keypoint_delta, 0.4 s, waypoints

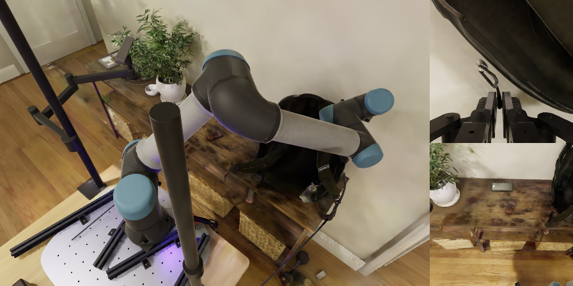R 528 711 761, 20 75 63, -82 -23 53, 6. Camera 1378, 0 76 65, 100 0 0

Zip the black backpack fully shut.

R518522488486500506496500500
